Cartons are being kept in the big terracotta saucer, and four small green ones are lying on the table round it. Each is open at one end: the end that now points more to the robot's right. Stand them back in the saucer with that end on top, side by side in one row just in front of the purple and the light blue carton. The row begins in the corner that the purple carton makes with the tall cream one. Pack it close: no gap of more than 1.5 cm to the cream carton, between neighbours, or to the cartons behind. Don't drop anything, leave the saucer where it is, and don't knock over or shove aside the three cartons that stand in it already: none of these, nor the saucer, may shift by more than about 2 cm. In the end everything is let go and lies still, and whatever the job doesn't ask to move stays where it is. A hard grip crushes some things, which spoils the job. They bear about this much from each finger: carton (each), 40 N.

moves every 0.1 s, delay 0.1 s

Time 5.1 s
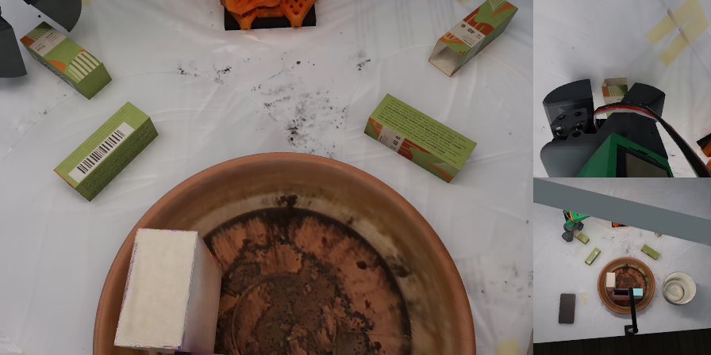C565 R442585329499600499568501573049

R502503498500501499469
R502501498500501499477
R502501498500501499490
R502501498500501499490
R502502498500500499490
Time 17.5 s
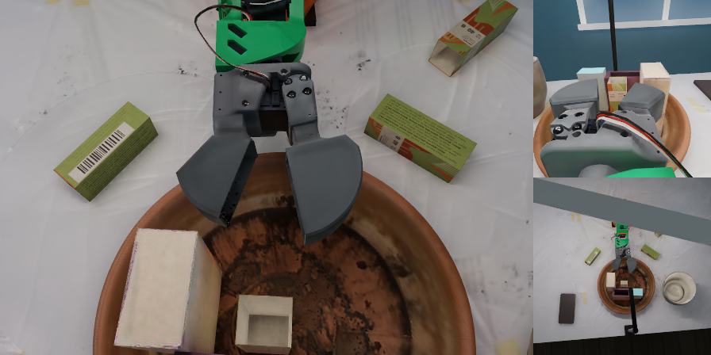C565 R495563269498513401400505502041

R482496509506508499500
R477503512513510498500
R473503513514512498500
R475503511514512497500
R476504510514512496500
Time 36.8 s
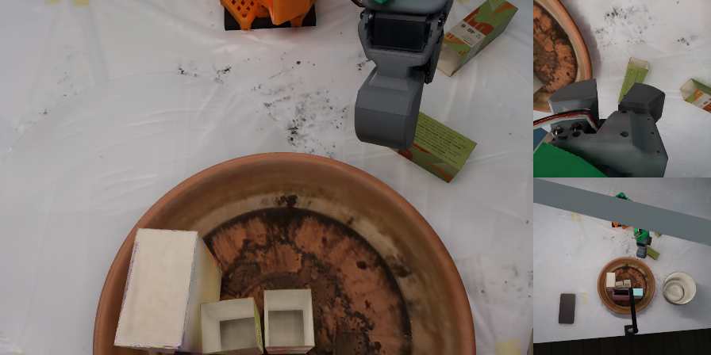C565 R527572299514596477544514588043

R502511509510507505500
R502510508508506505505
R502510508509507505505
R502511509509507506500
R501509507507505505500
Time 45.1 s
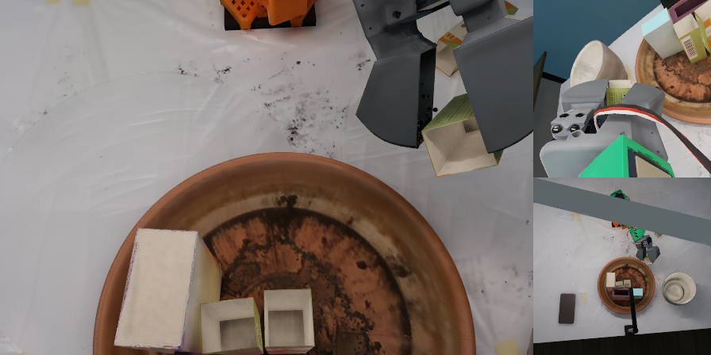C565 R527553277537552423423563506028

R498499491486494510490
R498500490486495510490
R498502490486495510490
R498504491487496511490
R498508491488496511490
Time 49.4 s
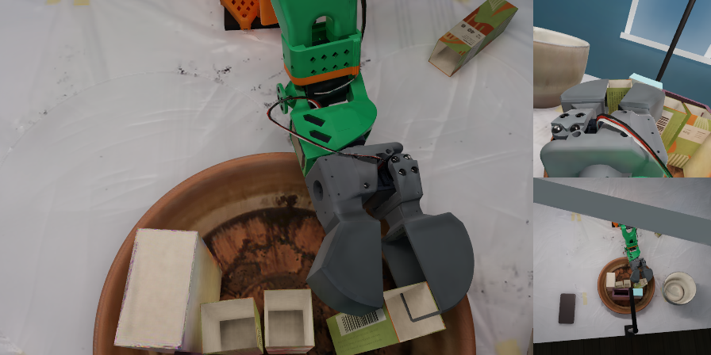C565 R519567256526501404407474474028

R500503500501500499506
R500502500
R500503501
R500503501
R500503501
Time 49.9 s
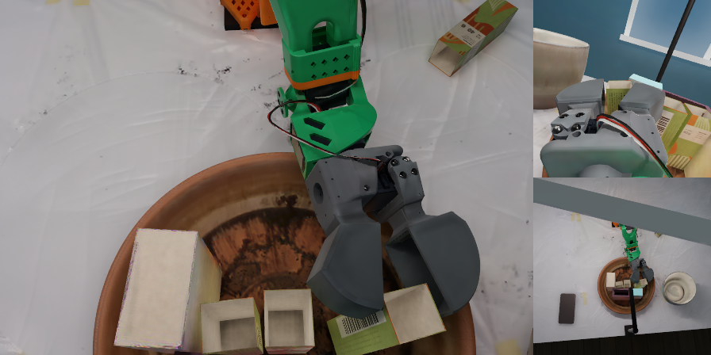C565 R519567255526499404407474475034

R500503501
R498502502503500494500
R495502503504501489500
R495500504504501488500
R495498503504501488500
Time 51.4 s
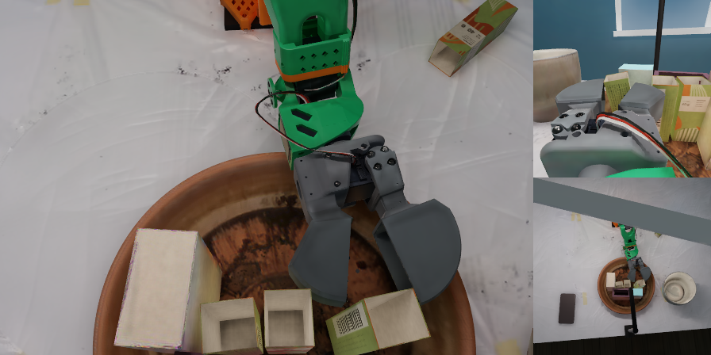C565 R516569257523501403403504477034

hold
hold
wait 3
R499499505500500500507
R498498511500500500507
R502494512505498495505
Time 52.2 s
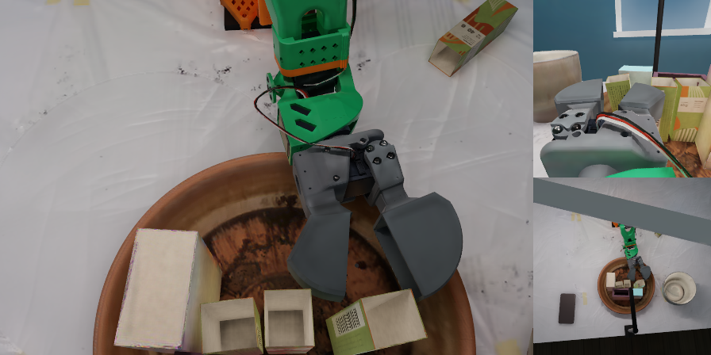C565 R516568259523501403403504477037

R507490511510497491500
R509489513513496489500
R510490514514497488500
R511491514514497488500
R511493514514497489500
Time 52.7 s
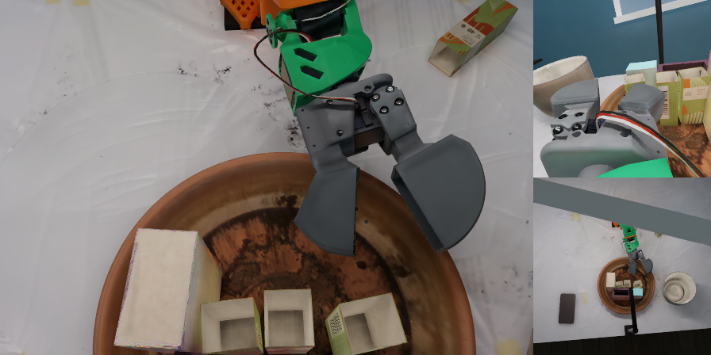C565 R518564265527516405406526477040

R512495515515497489500
R513495516515497489500
R515496517515497490500
R515497517516498491500
R515497517516498492500
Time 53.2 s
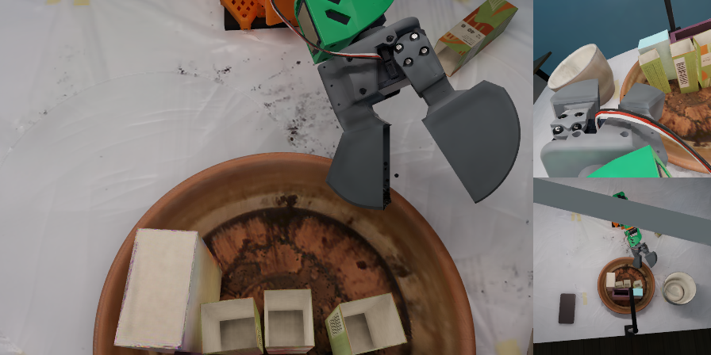C565 R524564273535537414414550487040

R515495517515499492500
R515497518516499492500
R515498518517500493500
R515499519517500494500
R514500520517500495500
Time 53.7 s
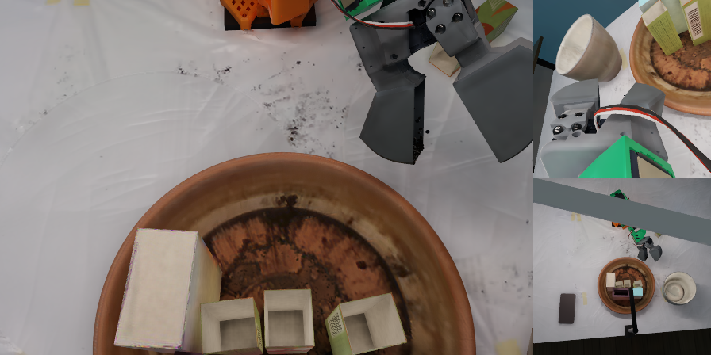C565 R531565282541557429422563506040

R514501521518501496500
R513501522518502497500
R513503523518502499500
R512506524519503501500
R511509524520503503500
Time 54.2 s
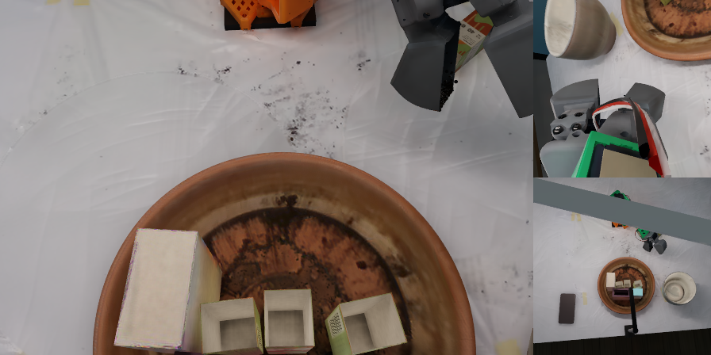C565 R537564293544572447429564529040

R509513525521504506500
R508513526520504507500
R507514527519505508500
R505515527519506510500
R505515527518506512500
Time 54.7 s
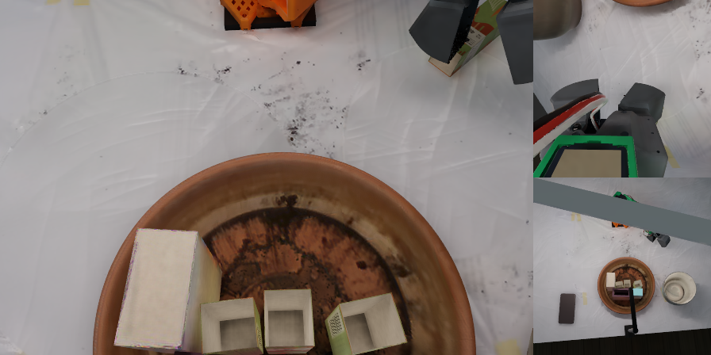C565 R541568306536588470431547555040

R503516527516506513500
R502516526515507514500
R501512516509504511500
R500512513507503510500
R499512515507505511500
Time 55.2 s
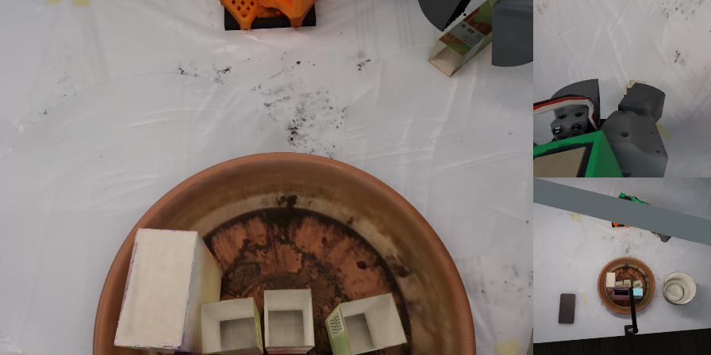C565 R543572316521597487434524571040

R500512515507504511500
R500510512505503509500
R499510509504503509505
R499510508504502508505
R499510508503502508500
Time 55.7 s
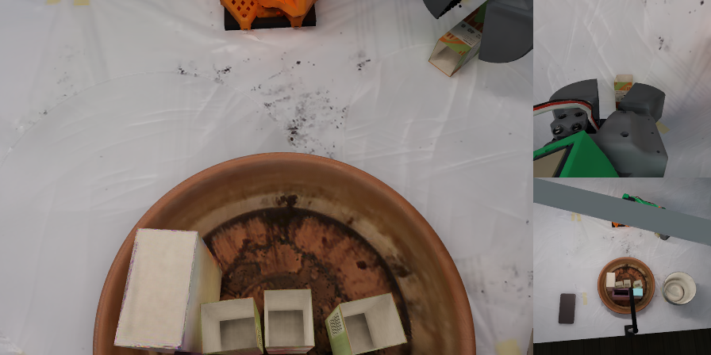C565 R543575321510599494438511577043

R499510508503503508500
R499509508503503508500
R499508506502502507500
R499507504502500506500
R499506502501500504500
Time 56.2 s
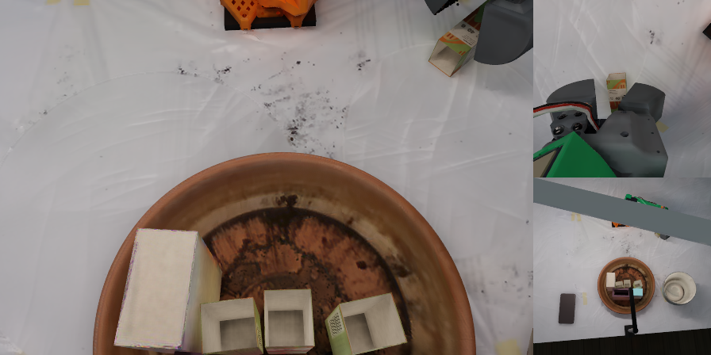C565 R544577324503600497441505581045

R499505502501500504500
R498505502501500504500
R498505502501500503500
R499505502501499503500
R499504501
R499502500
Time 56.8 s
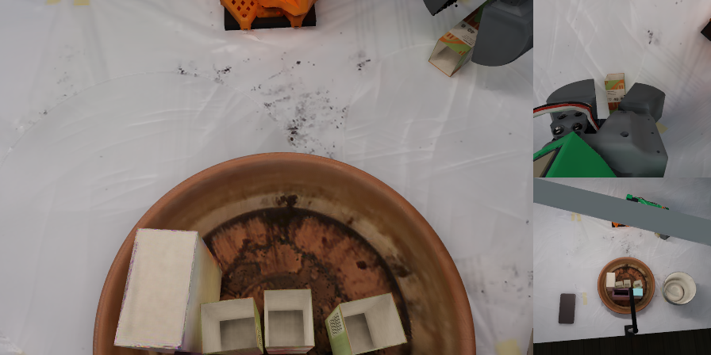C565 R543578324501600498441502581045

hold
hold
R501507500
R503513499
R502516499
R499517499
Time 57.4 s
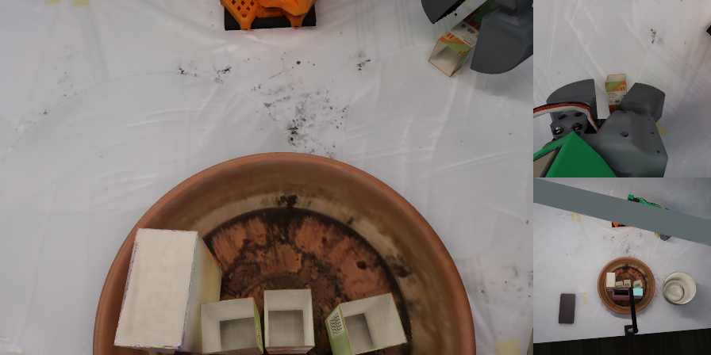C565 R544581324501600498441502581045

R499513500
R498509500
R499505500500500501469
R499502500500500501469
R499501500500500500478
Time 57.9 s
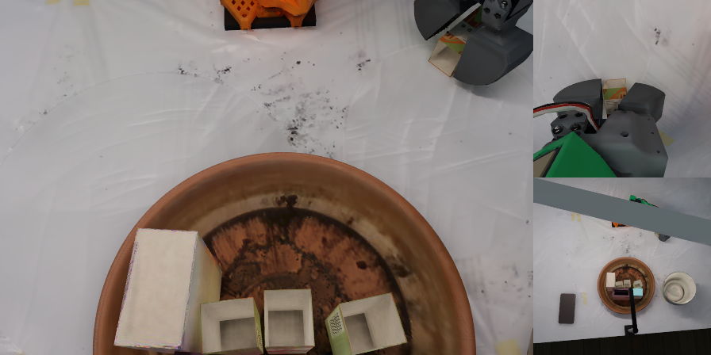C565 R544586324500600498441501580031

R499500500500500500490
R500500500500500500490
R499500500500500500490
R499494500
R500487500
R501477500
R503470499
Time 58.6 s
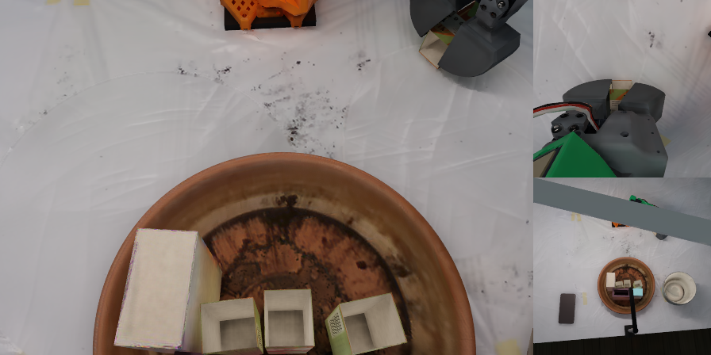C565 R542585325495600500441497581025

R506477498499500495490
R506487498498500494490
R504492499499500495490
R503493499499500496490
R503493499499500496490
R503493499499500496490
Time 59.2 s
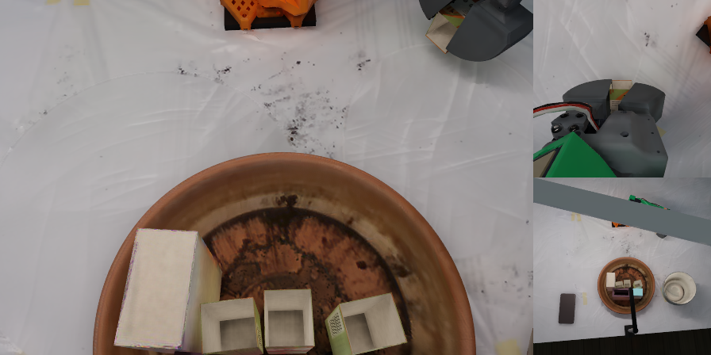C565 R543580325495600500441497581025

R503495499499500497490
R502497499
R501498499
hold
hold
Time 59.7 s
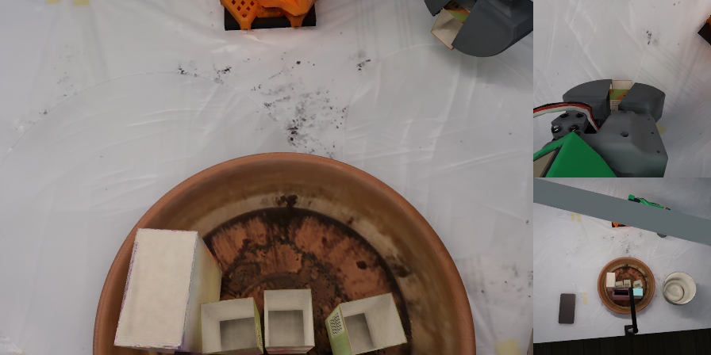C565 R544578324498600499441499581025

hold
R500498497499493498490
R499496494499486497490
R500495492498483495490
R500495492497483495490
R499494493497483495490
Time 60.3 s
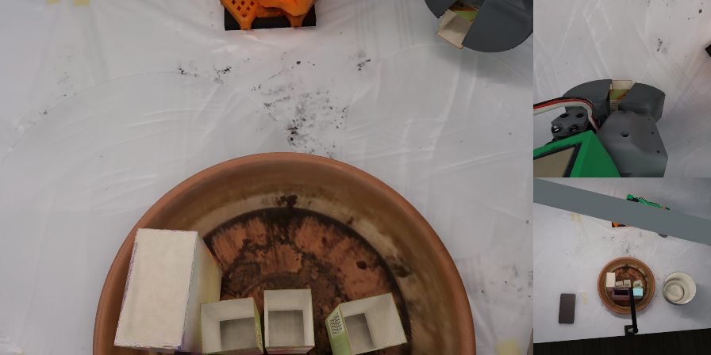C565 R544576323503600497426504567025

R500495492496483495490
R501495491495483494490
R501494490494484494490
R501493489494484494490
R501493489493484494490
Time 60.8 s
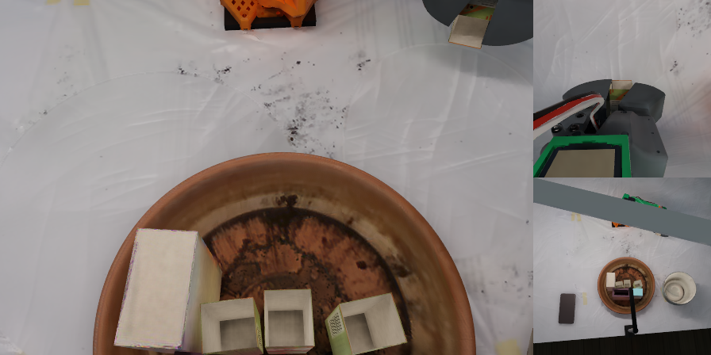C565 R544572319515598491410517539025

R501494488492484494490
R501494487491485494490
R501493486490486494490
R500493486489486494490
R500493486488486494490
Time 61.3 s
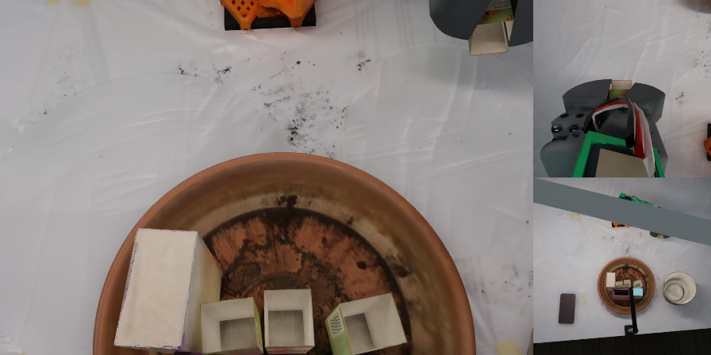C565 R545568312529594482405531508025

R500493485487487495490
R500493484487488495490
R500493483486489496490
R499493483485490496490
R499493483485490497490
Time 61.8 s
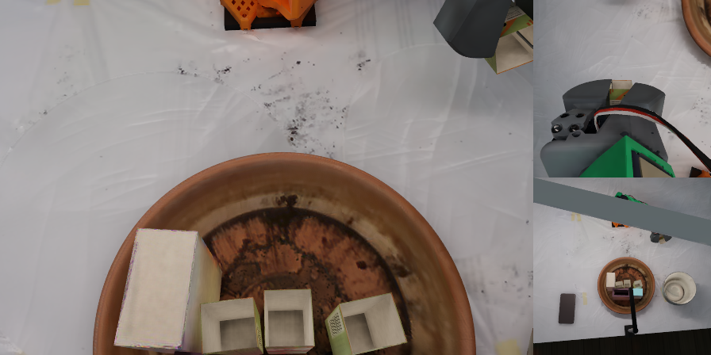C565 R545564305543585469410537477025

R498493483484491498490
R498494482483492498490
R497494481483493498490
R497494481483494499490
R496495481483495499490
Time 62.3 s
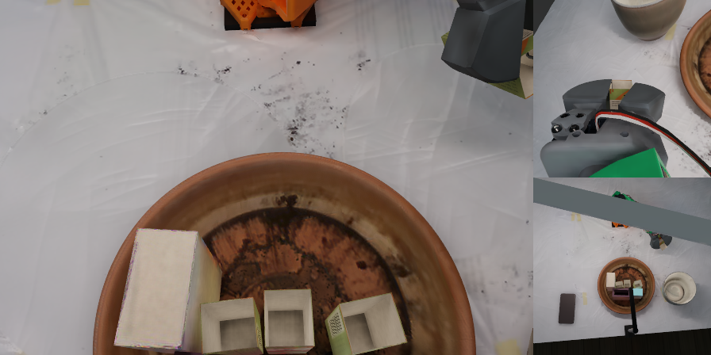C565 R545560296552572454417529452025

R496496482482495500490
R495496482482496501490
R495495481481497501490
R494496480481498502490
R493497481482499502490
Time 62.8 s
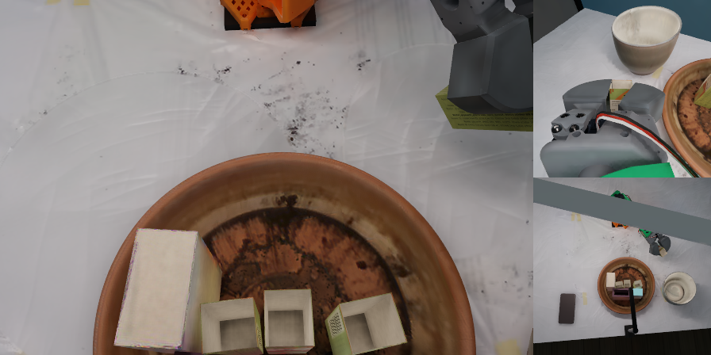C565 R543557286556554437422509438025

R493499481482500503490
R493501481483500504490
R492504480483502505490
R492510480485503507490
R491514480486503508490
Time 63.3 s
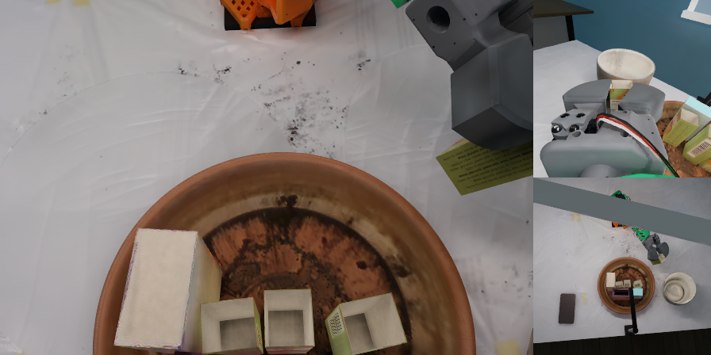C565 R540551277555528421422483440025

R491514479486504507490
R491516481487504507490
R493518484490504507490
R494518487494504506490
R495519489496503504490
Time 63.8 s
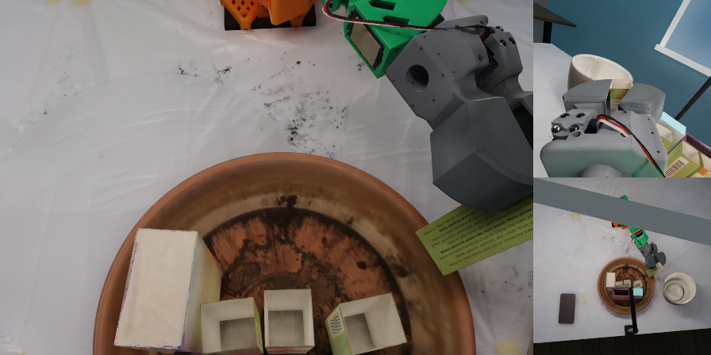C565 R536553268548509413421461452025

R496515491496502503490
R497515493498502503490
R497514493498502502490
R497514493498502502490
R497514493498502503490
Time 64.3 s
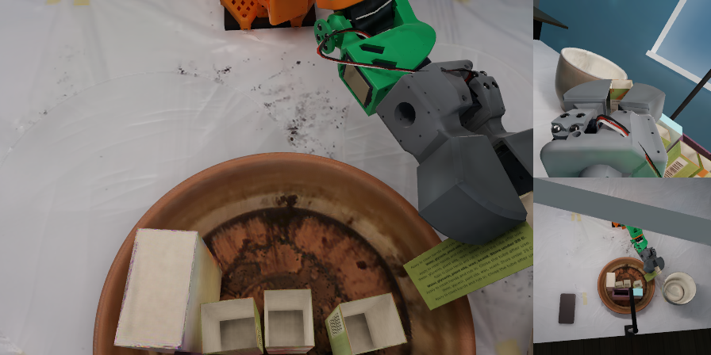C565 R535555265545501411420456459025

R498513495499502503490
R498511497
R498510499
R498508499
R499509499
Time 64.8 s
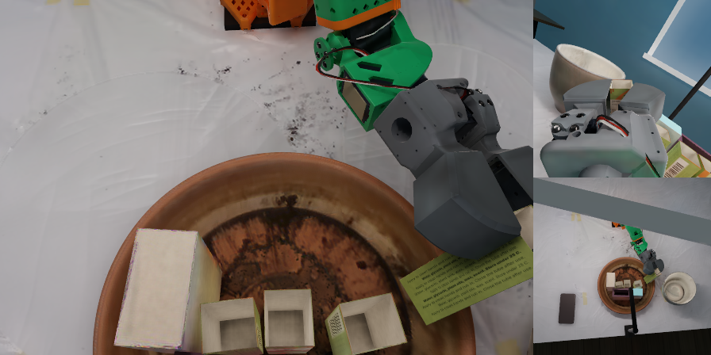C565 R534556263544499410420454461025

R499510499502501502490
R499506500
R499503500
hold
hold
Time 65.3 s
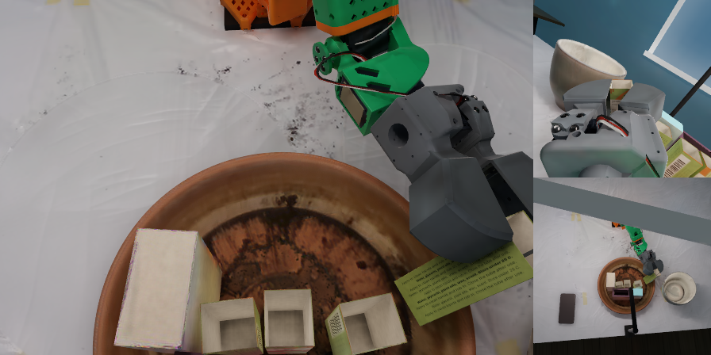C565 R534558263544500410421453461025

hold
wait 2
R499504496
R498507493500502499490
R497509490501502497490
R497511489502502495490
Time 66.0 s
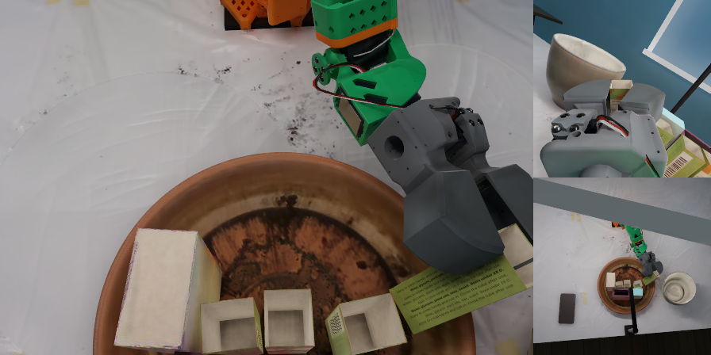C565 R533561261543500409420453462025

R496510490502502495490
R495509492501502497490
R491507495500503498490
R489507497500504499490
R487507498501504499490
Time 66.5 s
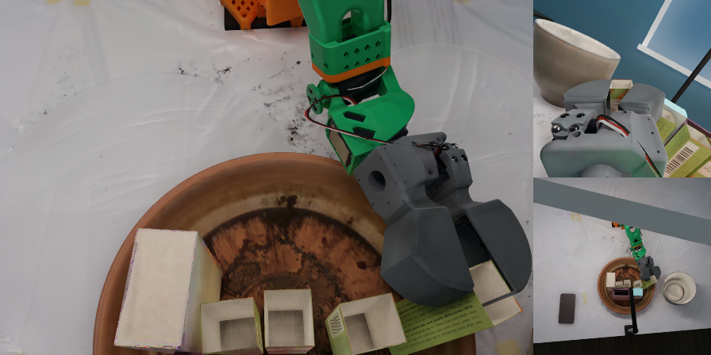C565 R530565258538499408417456466025

R486509498501504499490
R496506500503501495490
R506504502505498492490
R509501501505497491490
R507500499505497490490
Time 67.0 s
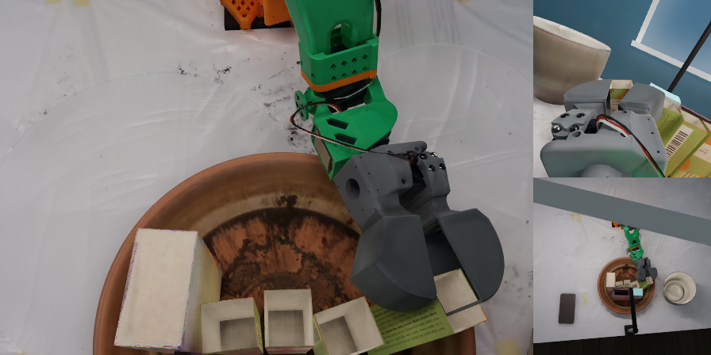C565 R527567257535498406413463468025

R505502499503498493490
R504505501
R503505501501499499514
R503506502502499500506
R504505502503499500500
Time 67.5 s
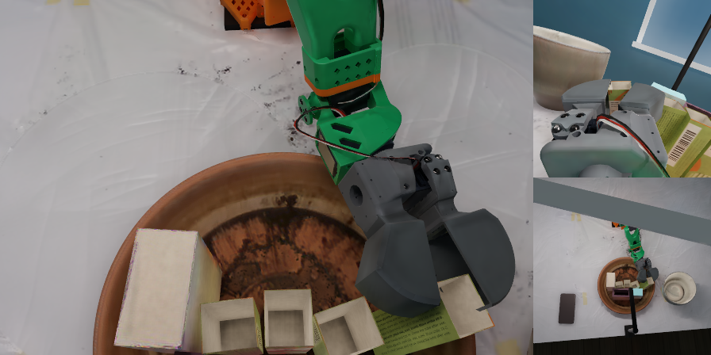C565 R528567256535497406411469467029

R503503501
R503502501
R503502501
R502501501
R497501501502501495500
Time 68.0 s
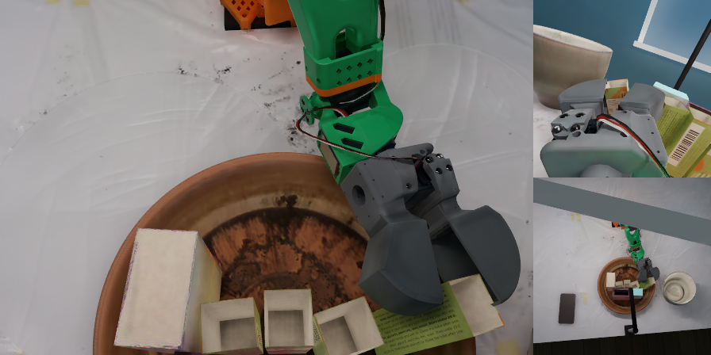C565 R528567257536498407411470466030

R493500500503502491500
R491501500504502492500
R493501500503502495500
R493499500504502493500
R493497501505502488500
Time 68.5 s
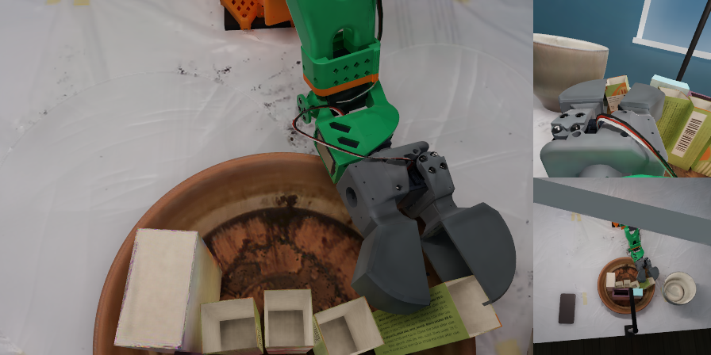C565 R527569257535499406408483466030

R491496501504502486500
R491493500503502485500
R494491500500502491500
R497491499498501497500
R498490499497501499500
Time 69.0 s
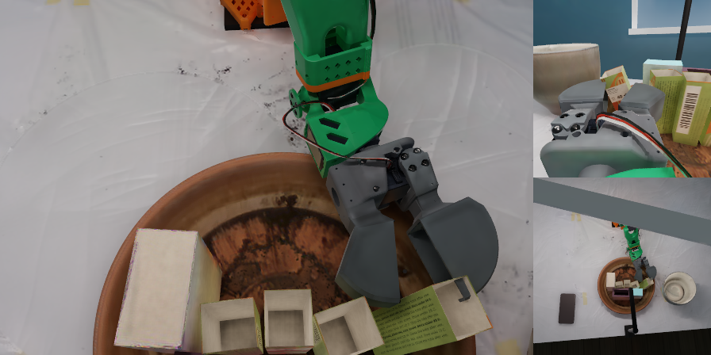C565 R525571258533502406406503467030

R498490499497501499500
R498491499497501499500
R498491498497501499500
R498494499
R499496500
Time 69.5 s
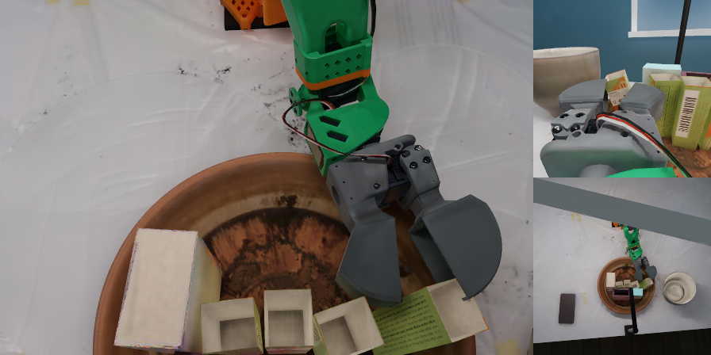C565 R524569258533500405406503467030

hold
hold
R498498505500500500507
R496498510500500500507
R494494516504500499505
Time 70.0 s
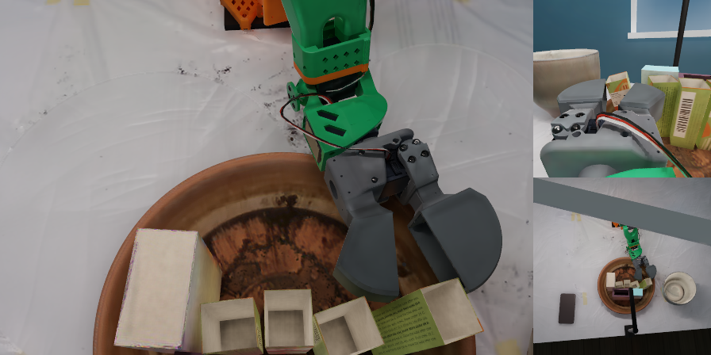C565 R524568259532500405405503468034

R493490520508500499500
R495483524511499497500
R497481527514498496500
R496478525513499496500
R496477524513499496500
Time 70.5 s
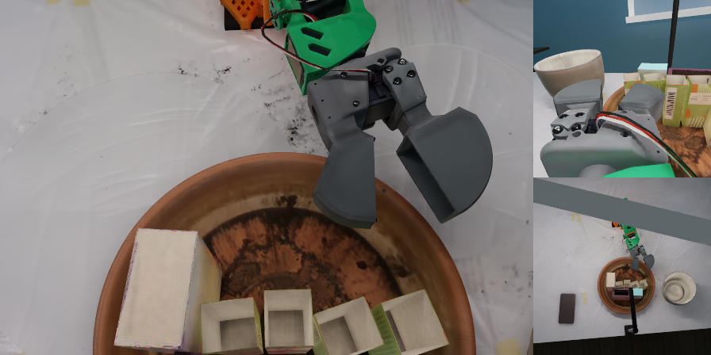C565 R520562270532515407406513469037

R495475523514500496500
R495474522514501496500
R496476517509501496500
R498479512506501496500
R500489506504500498500
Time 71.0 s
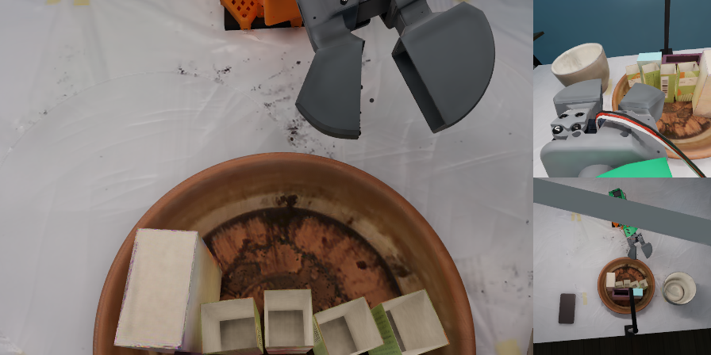C565 R518554280532537413406525477037

R502493501
R502498500
R502498501
R502499501
R502499501
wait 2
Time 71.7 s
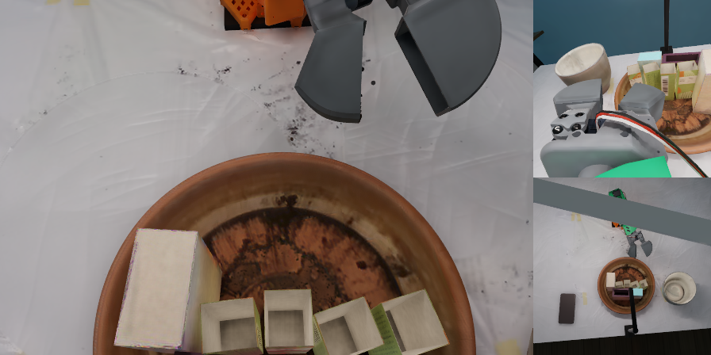C565 R518552281532538413406527477037

hold
hold
hold
hold
hold
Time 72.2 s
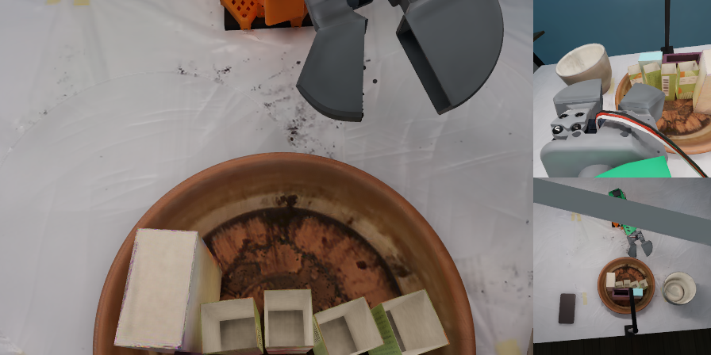C565 R518552281532538413406527477037

hold
hold
hold
hold
hold
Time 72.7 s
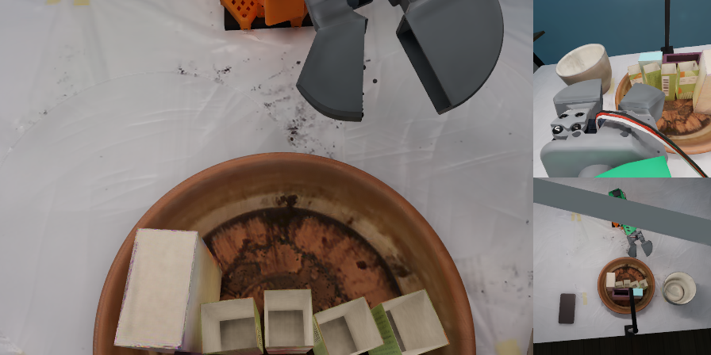C565 R518552281532538413406527477037

hold
hold
hold
hold
hold
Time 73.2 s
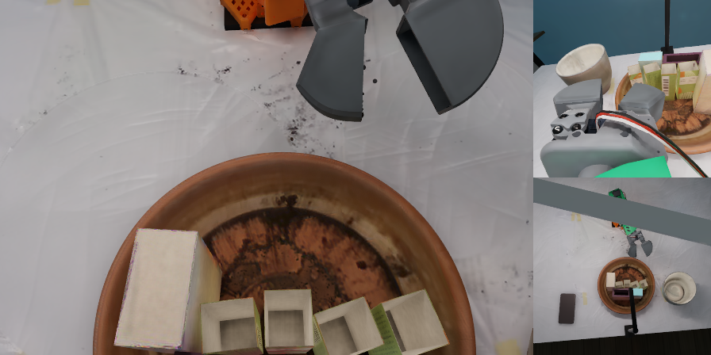C565 R518552281532538413406527477037

done
